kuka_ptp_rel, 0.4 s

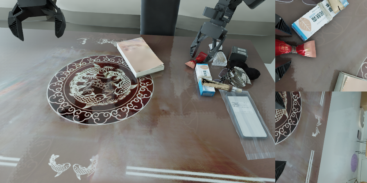R joints 9 -10 -17 -115 9 44 41, 472 -337 191, 78 23 -58, 28 -96 0, 94. L joints -42 60 -103 -110 65 17 28, 263 175 16, 36 -30 -89, -64 -76 0, 52. Camera 893 -14 493, -66 -7 -75, -11 99 1

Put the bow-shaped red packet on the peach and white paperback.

L: PTP_REL {A1 -0.13, A2 0.06, A3 0.05, A4 0.01, A5 -0.25, A6 0.23, A7 -0.75}
L: GRIP(42.3)
